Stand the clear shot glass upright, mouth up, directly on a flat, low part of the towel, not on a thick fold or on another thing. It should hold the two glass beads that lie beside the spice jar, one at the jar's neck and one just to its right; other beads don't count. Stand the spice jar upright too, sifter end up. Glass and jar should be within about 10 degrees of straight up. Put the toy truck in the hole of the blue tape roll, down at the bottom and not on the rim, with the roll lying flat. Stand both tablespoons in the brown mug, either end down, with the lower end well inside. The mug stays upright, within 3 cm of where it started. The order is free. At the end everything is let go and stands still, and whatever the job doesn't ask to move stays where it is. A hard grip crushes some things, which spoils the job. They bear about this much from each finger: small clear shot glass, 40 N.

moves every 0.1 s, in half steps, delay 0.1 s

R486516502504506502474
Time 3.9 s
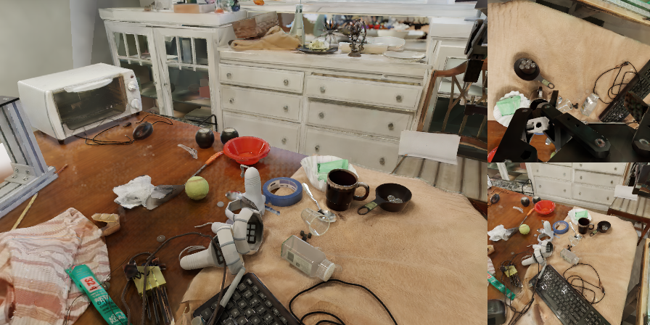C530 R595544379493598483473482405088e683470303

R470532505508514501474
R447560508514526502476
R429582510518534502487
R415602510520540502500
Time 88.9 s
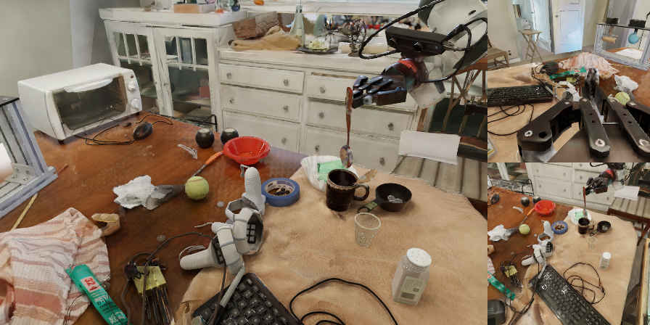C530 R554560412415521452451500587015e635470354

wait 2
R504518498
R504538498
R506562497
R508582499
R508592501
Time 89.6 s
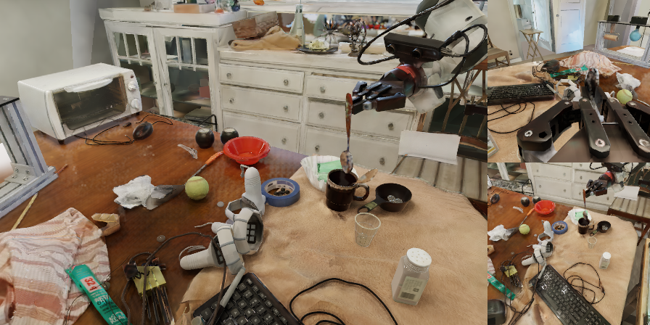C530 R555564411415521452451501587015e634472356

R507596505
R505582509
R501568512
R500546514504504504490
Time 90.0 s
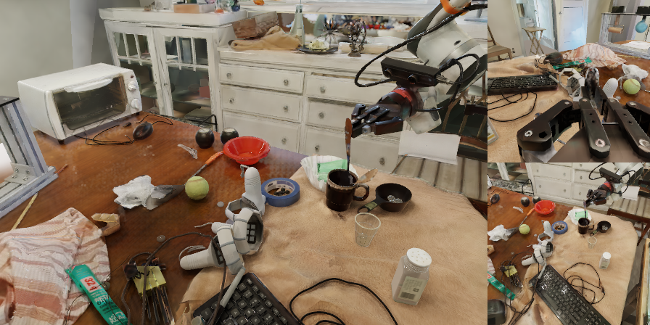C530 R556578410416521450449503586015e630477362

R498530516504504504490
R498514514504504504490
R498504514504506504490
R497500512504506504490
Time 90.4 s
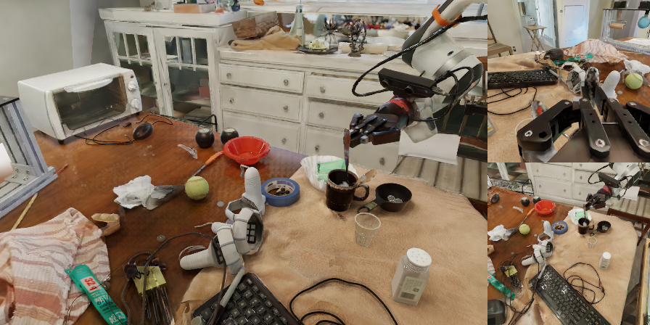C530 R556583410416521449449503586015e629479365

R499498510504506504490
R499498510504506504490
R499498510504506504490
R499498508504504504521
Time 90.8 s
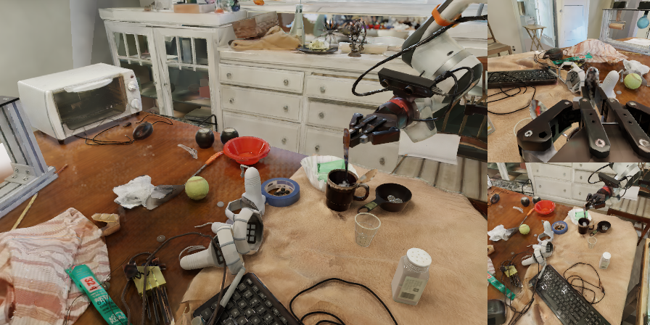C530 R556583411416521450449502586015e629480366

R498500504502504502521
R498500500500502500521
R498500496500502500512
R497500494
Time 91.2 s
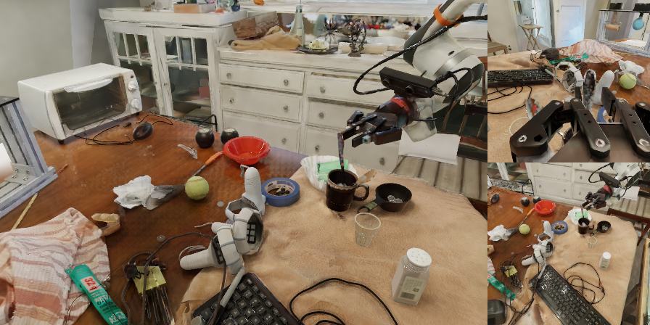C530 R556583412415521452451500587035e629480366

R499500494
R501500494
R502498496
R502496498
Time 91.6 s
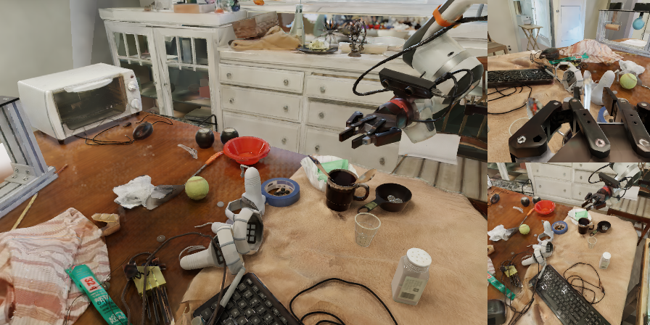C530 R556583412415521452451500587036e629479366

R502496498
R500496500
R500496500
R515488508
R530482517
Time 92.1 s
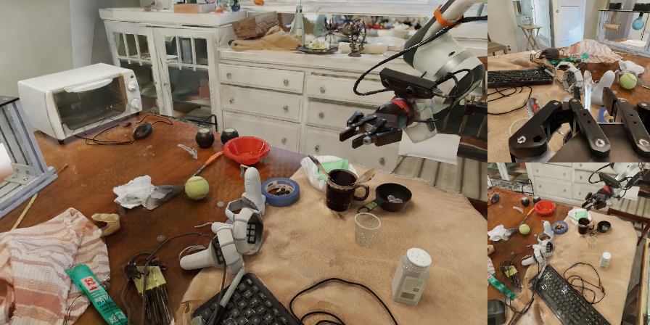C530 R556583412415521452451500587036e629479365

R552466528
R570450534
R570428530
R561412525496494498500
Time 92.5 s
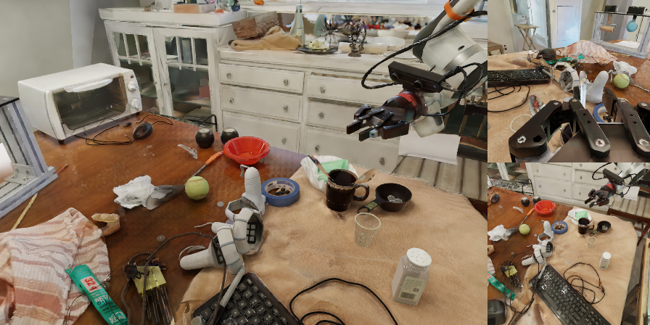C530 R562579416413521455453498588036e632478364

R542420517496492496500
R527432507495492494500
R514458500493492495500
R510480497493492495500
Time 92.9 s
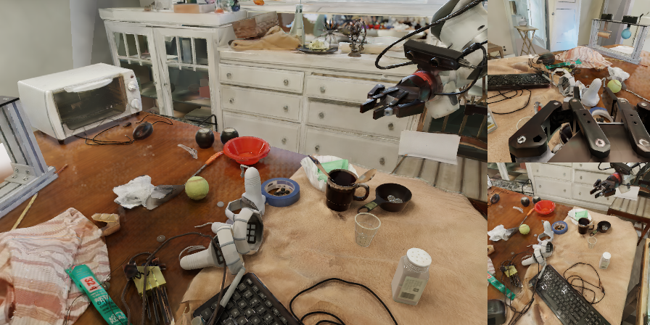C530 R568567419413521455454496589036e636474361

R509494495491492495500
R509502495491492495500
R509502495491492495500
R510502497494492497500
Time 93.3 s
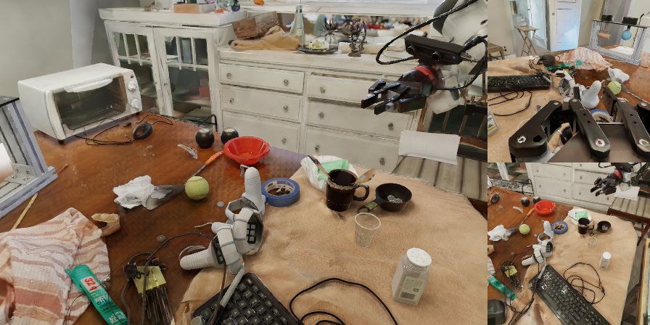C530 R568565419413521455453497588036e637473359

R506502501496494496500
R503504506496496496500
R499506506
R496506502
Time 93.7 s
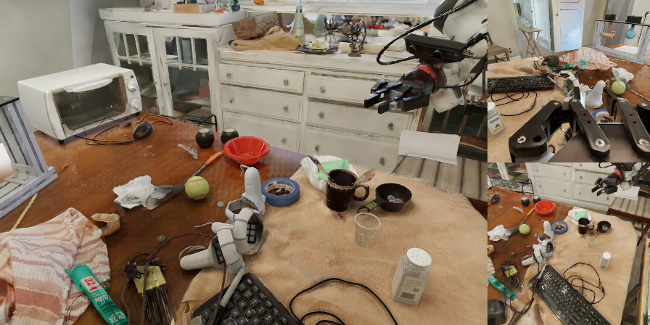C530 R569565418414521453451500587036e637474360

R496506500
hold
hold
hold
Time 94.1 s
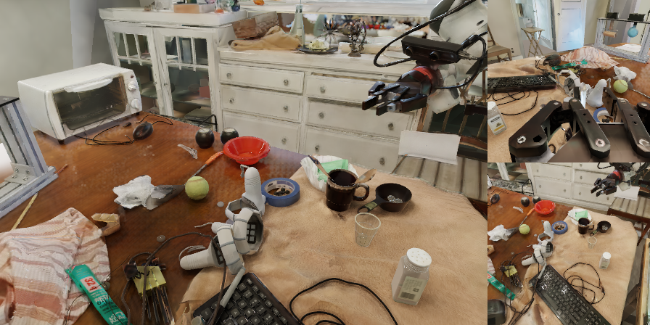C530 R568566419415521451450501587036e636475361

R502496500
R502496500
hold
hold
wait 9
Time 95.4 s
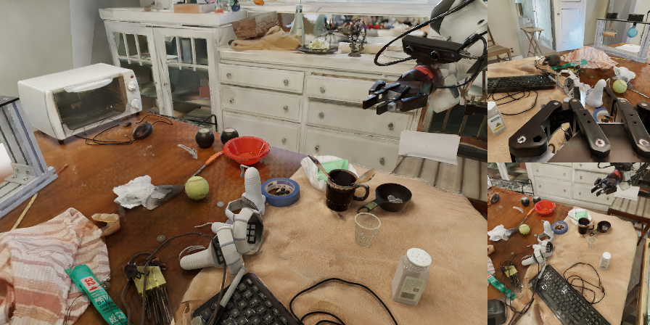C530 R569566419415521452451501587036e636474361

hold
hold
hold
hold
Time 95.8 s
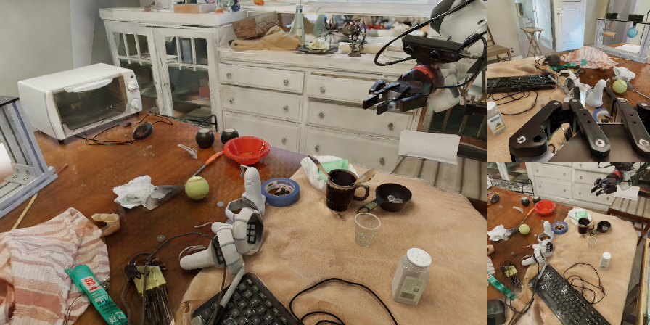C530 R569566419415521452451500587036e636474361

done
